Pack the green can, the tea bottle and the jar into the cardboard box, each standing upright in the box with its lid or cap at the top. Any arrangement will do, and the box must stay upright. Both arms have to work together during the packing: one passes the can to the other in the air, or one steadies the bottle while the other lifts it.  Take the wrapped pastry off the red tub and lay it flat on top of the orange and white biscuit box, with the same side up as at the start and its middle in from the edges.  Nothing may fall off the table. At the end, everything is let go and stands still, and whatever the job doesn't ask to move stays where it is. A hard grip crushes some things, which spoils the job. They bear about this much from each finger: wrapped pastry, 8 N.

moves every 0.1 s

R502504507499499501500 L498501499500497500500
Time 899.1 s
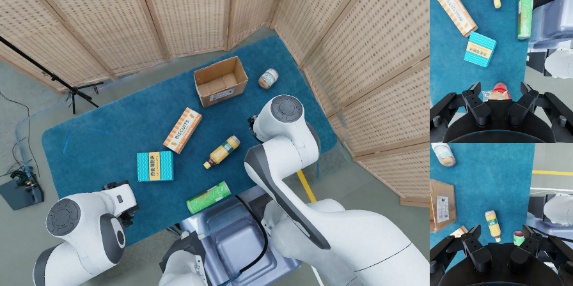C579 R539702289500600500546500411085e593617184 L426700232498600501545502411085e482617126

R505507514 L496503498500495500500
R509514527498497503500 L491505497500490500500
R513520538497496503500 L488508496500487500500
R516524544496495503500 L486510495500485500500
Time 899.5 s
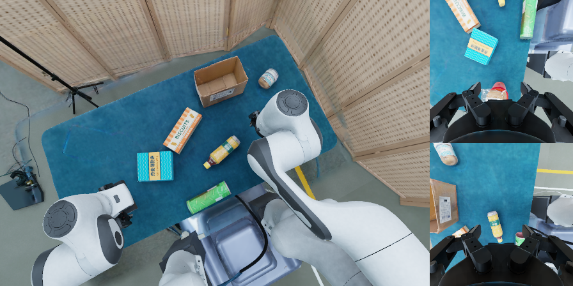C579 R541703293497600500547501412085e593616187 L424700231498600501551502414085e483617127

R517527548495494503500 L486513495500484500500
R517527550495494503500 L486515495500483499500
R516527550495494503500 L486516494499482499500
R512522541496495502500 L489514495499486499500
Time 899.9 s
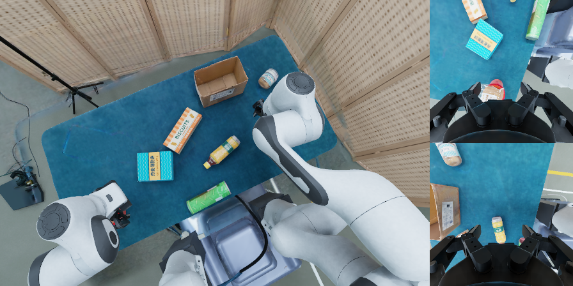C579 R546710306493600496551500414085e588611200 L420702230498600501563502423085e484616129

R511522541496495503500 L490514496500486499500
R510523542496495504500 L489514496500485500500
R511524545496495504500 L488514495500483500500
R510521539496496504500 L491513496500486500500
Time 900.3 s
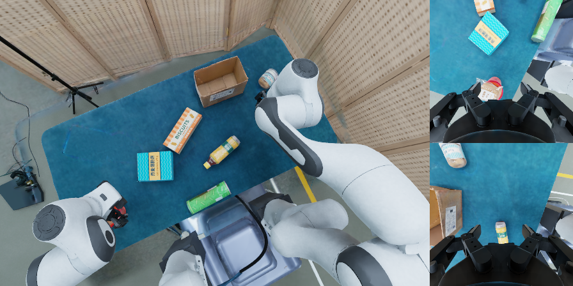C579 R550716317490599492555499417085e583609214 L416705228498600501574502433085e484615132

R510523540496496503500 L490513496500486499500
R510524543496495504500 L490514496500485499500
R512526546496495504500 L489515495500483499500
R510523540497496503500 L491513496500486499500
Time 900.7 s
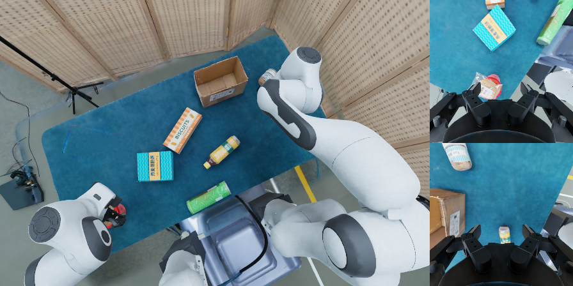C579 R552720326487599489558499419085e579609225 L412706227498600501582502443085e484614134

R512524541497495503500 L491514496500486499500
R512525543496495504500 L491514497500485499500
R514526546496495505500 L490514496500483499500
R513523539496496503500 L492513497500486499500
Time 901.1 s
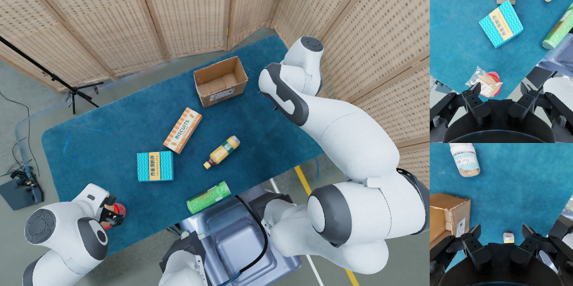C579 R555726337484598487561500421085e574611238 L409709226498600501589502454085e484614136

R513524538495495503500 L492513497500486499500
R512524539494494504500 L491514497500485499500
R513524542494494505500 L490515497500483499500
R512521536494495504500 L492513497500486499500
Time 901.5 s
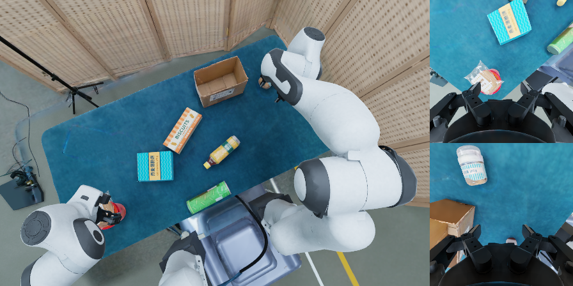C579 R559732349482597484564500424085e569617252 L405711224499600500595501468085e483613139

R513523538494495504500 L492514497500485499500
R512524539494494505500 L492514498500484499500
R512525543494494505500 L491514497500483499500
R510522537495495505500 L493513498500486499500
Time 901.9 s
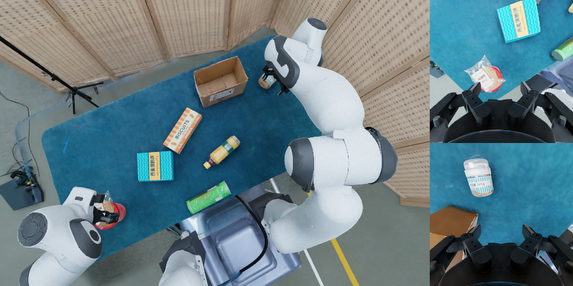C579 R563737359480596480567499426085e568625264 L401713223499600500598501482085e482612142

R510524539495495505500 L493513498500486499500
R509525540494494505500 L492513499501485499500
R511526544494494506500 L490514498501483499500
R509522538495495505500 L492512499501486499500
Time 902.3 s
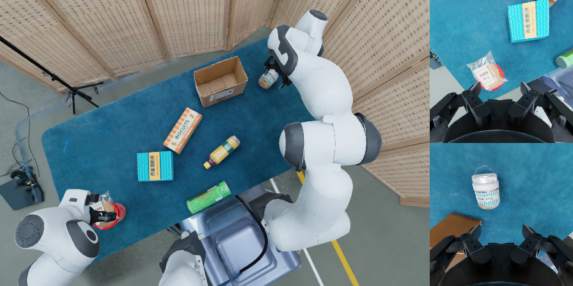C579 R566742368478595476570498429085e568633274 L398715222498600500600502494085e481611144

R510524539495495506500 L492513498500485499500
R510524539495495506500 L491513498500484499500
R509523540495495506500 L491513499500484499500
R508521535496495505500 L492512499500486499500
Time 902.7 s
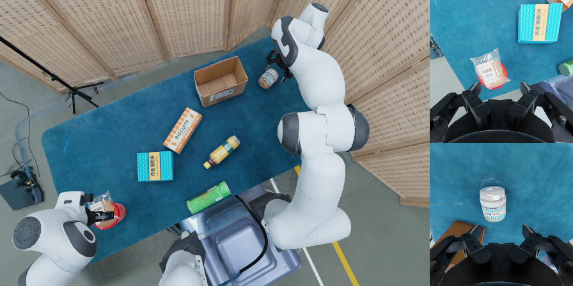C579 R569747377475593472572498431085e571645284 L395717220498600500600502507085e480611146

R507520531497495505500 L489513499500484498500
R505517526497496505500 L487513499501482498500
R503514522497496504500 L487513499501482498500
R502510516498497504500 L488512500500484499500
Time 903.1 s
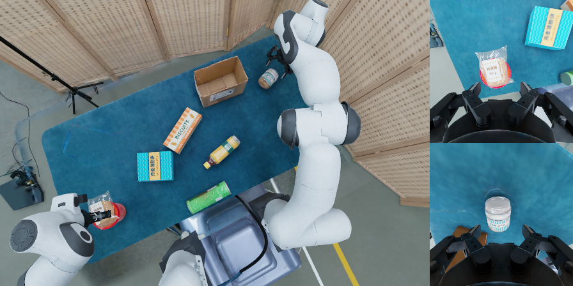C579 R572752385474592469575499434085e574658291 L391721218499600500597501524085e477610149

R500507510499498503500 L490510501500486499500
R499505506499499503500 L491509502500487499500
R499503502498499503500 L491508502500488499500
R499502501498499503500 L492507502500490499500
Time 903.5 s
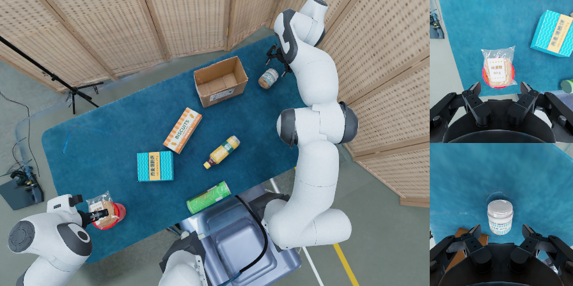C579 R572753387474591469575499434085e575661292 L389722217499600500594501535085e475609151

R499502501498499503500 L493508503500490499500
R500503501 L493508503501490499500
R500503501 L495507503501492499500
R500502501 L497505503500494498500
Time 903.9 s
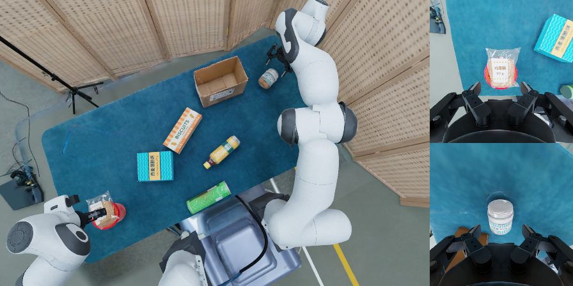C579 R572753387472590467576500434085e576664293 L387724216499600500591501542085e474609153

R499501500 L498504504500496498500
L499503505500497499500
L500503504
L501503504
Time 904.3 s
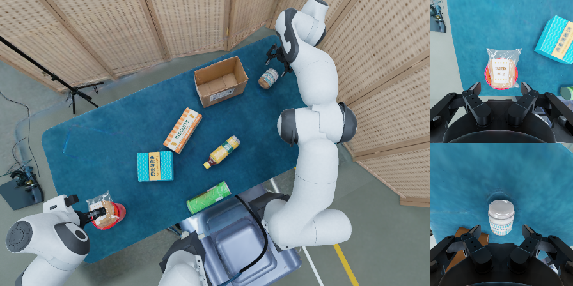C579 R571754388472590467576500435085e576665294 L387724217499600500590501543085e473609153

L500503503
L500502502
hold
hold
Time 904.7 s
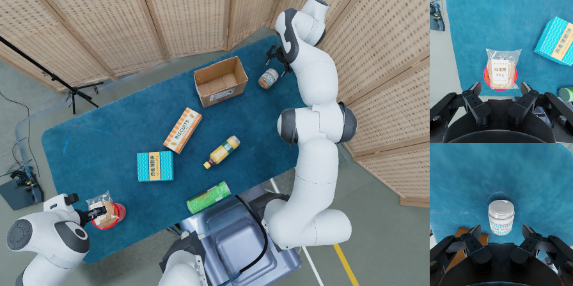C579 R571753388472590467576500435085e576665294 L387725217500600499590500544085e473609154

hold
hold
hold
hold
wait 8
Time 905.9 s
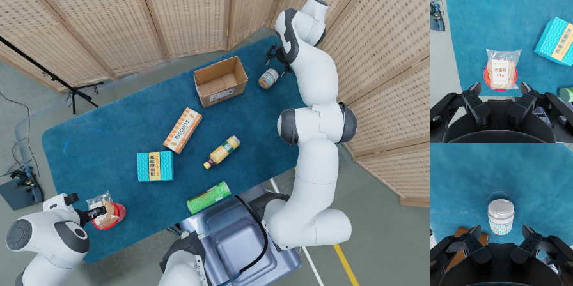C579 R571753387472590467576500435085e576664294 L386725218500600500590500544085e473609154

hold
hold
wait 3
R499506500 L500505500500501500500
R497512498 L499511501
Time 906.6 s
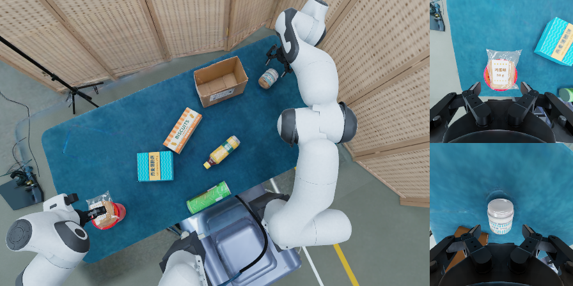C579 R571753387472590467576500435085e576664293 L386725218500600500590500544085e473609154

R492525494 L499524501500503500500
R489537492 L499537501500503499500
R490532493 L500535500500503499500
R489531492 L500536500499503498500
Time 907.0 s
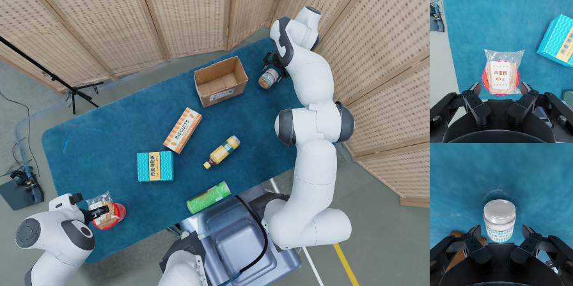C579 R569761384473590466576498435085e574664293 L386731218499600500590501544085e470609157

R489529493 L499534500499503499500
R491522496 L499527500500503499500
R492516498 L499521500500503499500
R494508501502501502500 L500514500500503499500
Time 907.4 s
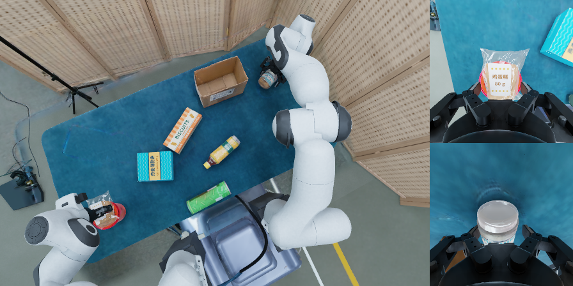C579 R568769381474590465576497436085e572664293 L386738218500600500590500544085e464609160

R495503504503501502500 L499508500
R495501505503501502500 L500505500
R495500505502501502500 L500504499
R495500505502501502460 L500504499500502499476
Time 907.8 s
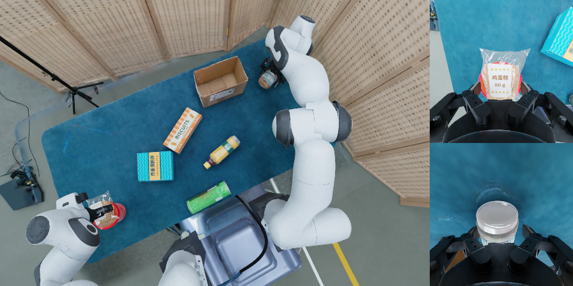C579 R568769381474590466576497435085e572664293 L386739218500600500590500543085e464609161

R494501505502501502460 L500504499500502499476
R496501504502501502460 L500504499500502499481
R498501502501501501460 L500504499500501500490
R499501501500501501460 L500503500
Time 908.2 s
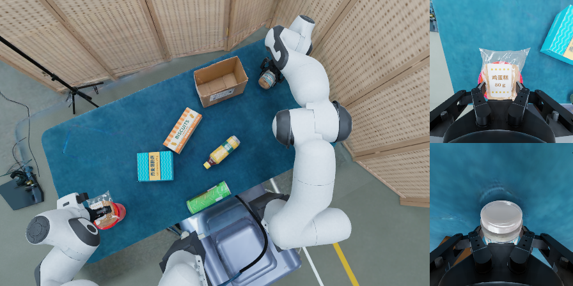C579 R566769382473591467576499435067e572663293 L386739218500600500591500542061e463609161

R499501501500501501460 L500503500
R499501501500501501460 L500503500
L500503500
L500503499
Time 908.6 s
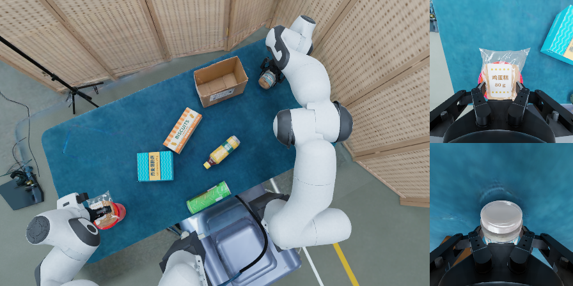C579 R566769382472590468576500435067e573663293 L386739218500600500591500542061e463609161

L500502499
L500502499
L500502499
L500502500
R500498501501500499490 L500497500
R500494501 L500492500
R502486500505500495490 L505483505500502499500
R504479499509500491490 L510473511500505499500
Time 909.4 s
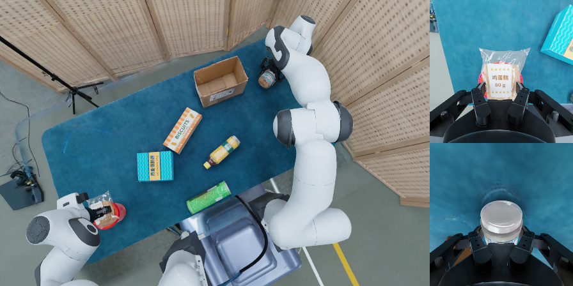C579 R566769383472591469575501434067e572663293 L386739218500600500591500541061e463609161

R506474497511500488490 L519472523500508499500
R508471493512499486490 L526472532500509500500
R511471490511499485490 L530476536499510500500
R513474488510500485490 L533481538499510500500
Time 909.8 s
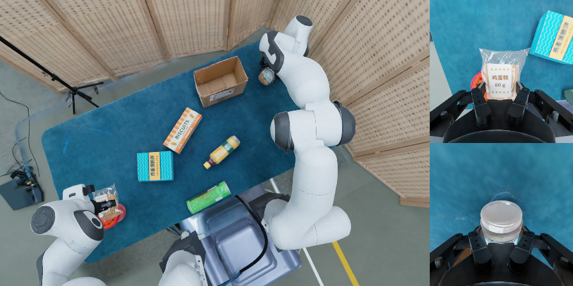C579 R566764385482597484576503435067e567652287 L392735227500600501595500531061e466609160

R514478488510501485490 L534485538499510500500
R515480489511501485490 L534487538499509500500
R513484489508501488490 L526488529499506500500
R513486490508501488490 L525490530498506499500
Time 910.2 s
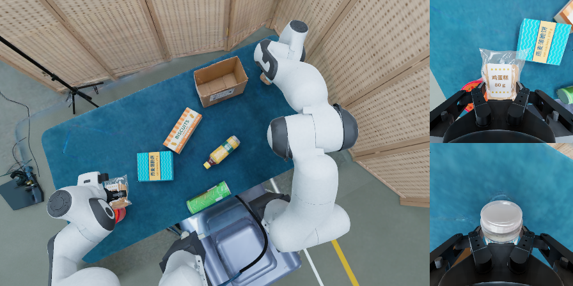C579 R567762384492600495576503435067e563644282 L401734237499600502598500520061e467609161

R514487492509501488490 L525493533498506499500
R516488494510501487490 L529495538498507499500
R513488494508501489490 L524495532498505499500
R512487494508501489490 L525497534498505499500
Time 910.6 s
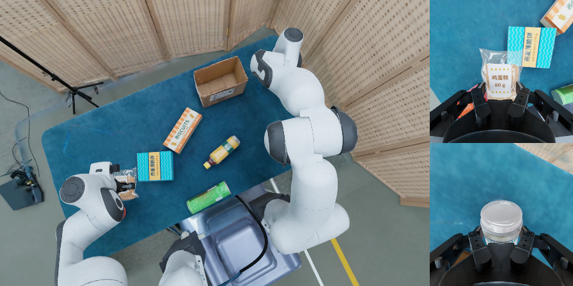C579 R570762384501600505576502435067e560640278 L409735246500600501599500511061e466609164

R513487496510501488490 L525499536499506500500
R514487497511501487490 L528500540499507500500
R512487497509501489490 L523499534499505500500
R511488496509501489490 L524500536499505500500
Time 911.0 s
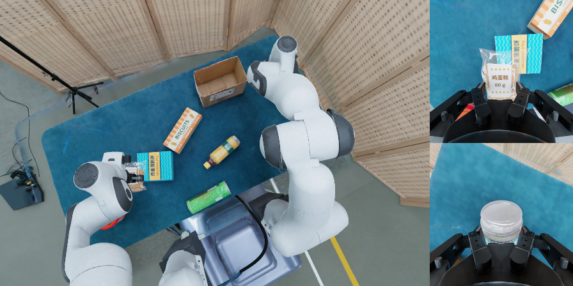C579 R571761383511598515576501435067e556638276 L416737254501600500600499503061e464609168

R512487498510501489490 L524500538499506500500
R513487499511501488490 L526501542500507501500
R511487499509501490490 L521500536500506501500
R511487499510501489490 L522501536499506502500
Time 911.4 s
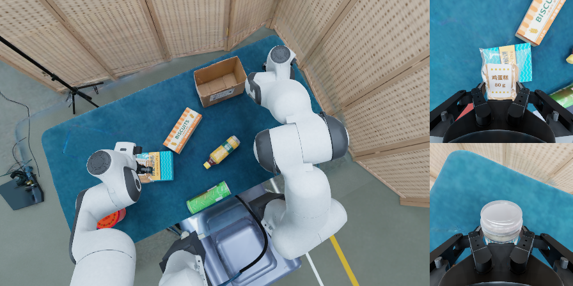C579 R573761383519595523576501435067e552637273 L423739263502600501600498495061e461610173

R511487501511501489490 L522501537499507502500
R512488502512501488490 L524501542499508503500
R511490503510501490490 L519499536499506503500
R511492504510501489490 L520500537499507502500
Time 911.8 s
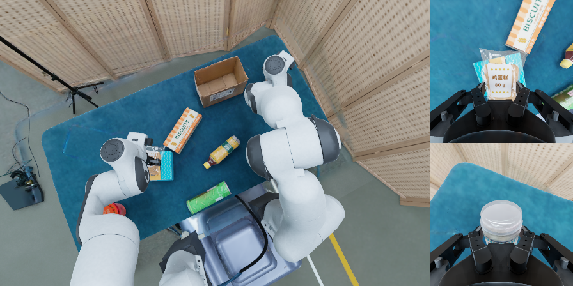C579 R575760382527590533576502435067e546638270 L431741273502600501599498486061e458612180

R512492507511501487490 L521501538499507502500
R513492508513501486490 L524501542499508503500
R511492509511500488490 L519500536499506503500
R510493509511500488490 L521500538500507503500
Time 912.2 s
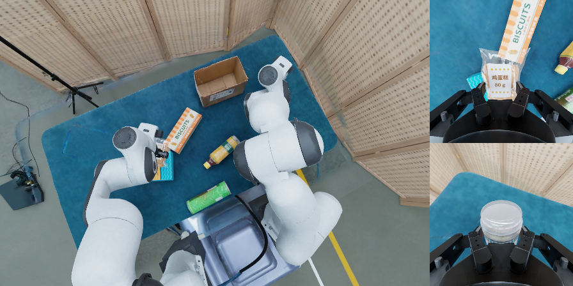C579 R577760381535584542576501435067e538641268 L438744282502600500597498477061e456614186

R511493510512500487490 L522500539500507502500
R512491511514500486490 L524500542500508503500
R510491511512500487490 L519499536499506503500
R508492512512500487490 L521500538499506503500
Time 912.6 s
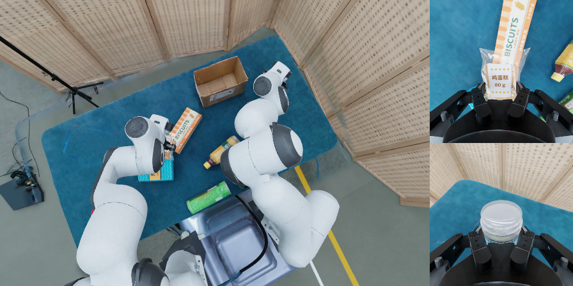C579 R579761380542576549576500435067e528648267 L446746291502600501595498468061e454618193

R507492513513500487490 L522500539499507502500
R508492514515500486490 L524500542499508502500
R506491513513500488490 L519498535498506503500
R506491513514500486490 L520499536498507503500
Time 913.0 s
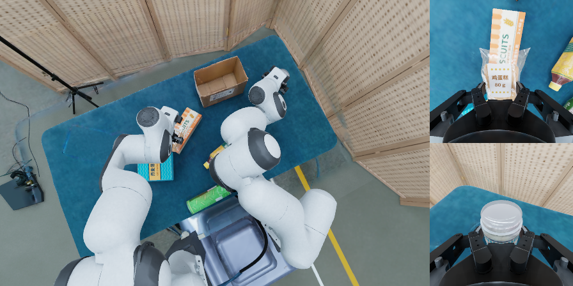C579 R581763380548568555575500434067e519659265 L453749301503600501592498460061e453622201

R505490514515499486490 L519499535498506503500
R505489515515499486490 L518499535499506503500
R503489515514499487490 L515498531499505503500
R502490515514499488490 L512497528499504503500
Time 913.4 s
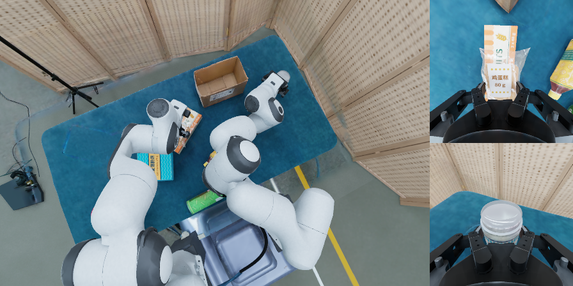C579 R583764380555558561575499433067e511672261 L459752308503600501588498453061e452626207

R500490516513498488490 L508496524498503503500
R499490516513498489490 L506494521498503504500
R497489517511498491490 L503492517499502504500
R495490518509498493490 L500489512499501504500
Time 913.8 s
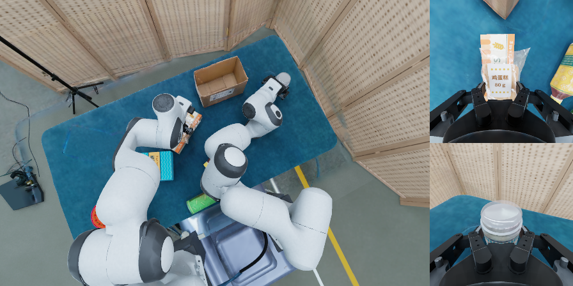C579 R585766379559549564574499433067e507684258 L462754313503600501587498450061e452630211

R493491519507497494490 L497488509499500503500
R493494518506498495490 L495487507499499504500
R493496517505498496490 L495486506499499504500
R492498516505498497490 L495487505499499504500
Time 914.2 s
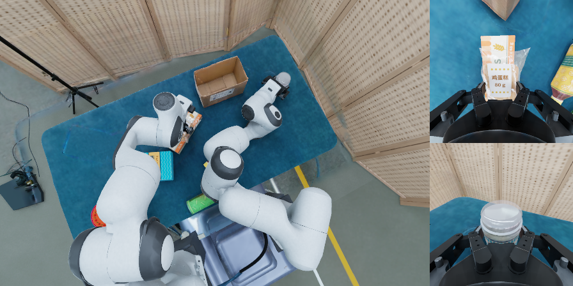C579 R585766380559546566575499433067e505689256 L462753314502600500586498450061e452630212

R492500516504498497490 L497488505499499503500
R492500515503498498490 L499491503
R492499515503498498490 L501495501
R491499515503498498490 L501498499
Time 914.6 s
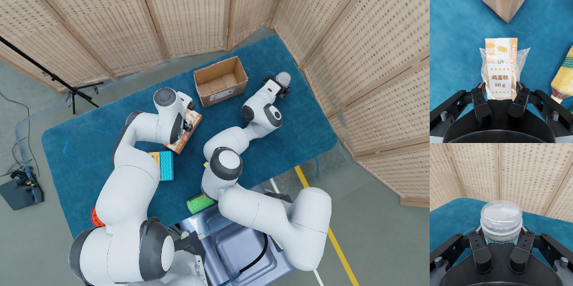C579 R585766380560545567575499434067e505691256 L461751315500600500587500450061e452630212

R491499514503499498490 L500500498
R491499514503499498490 L500501498
R492499513502499498490 L500501498
R495499509 L500501498
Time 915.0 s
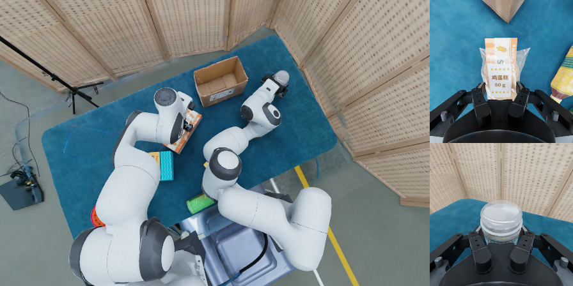C579 R584766383559543569576500435067e505693256 L462751315500600499587500451061e452630212

R497499505 L500501498
R499499502 L500501498
L500501498
L500501498
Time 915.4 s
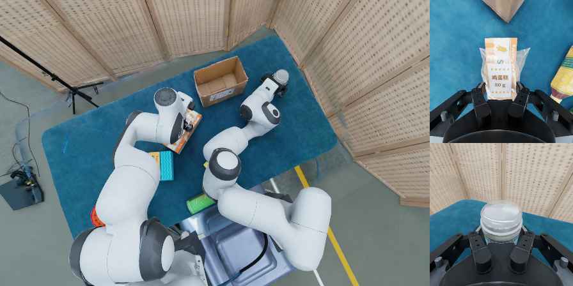C579 R583766384559542569576500435067e505695256 L462751315500600499587500451061e452630212

hold
hold
hold
hold
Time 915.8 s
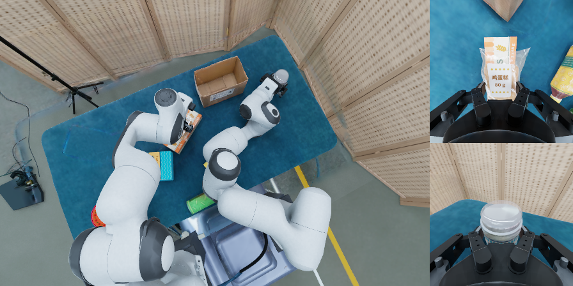C579 R583766384560542568576499434067e505695256 L462751314500600499587500451061e452630212

hold
hold
hold
hold
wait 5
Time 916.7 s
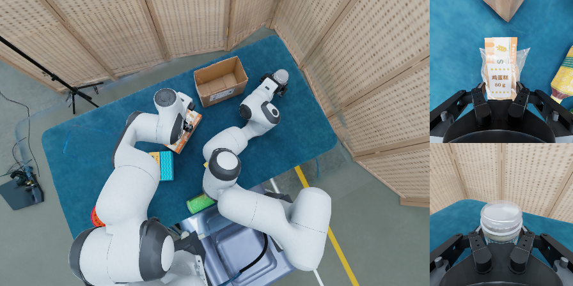C579 R583766384560542568576499435067e505695256 L462751315500600499587500451061e452630212

hold
R500499499500500500518 L497504498
R500499499500500500518 L495508497
R500498499498499502518 L493516496500499500500
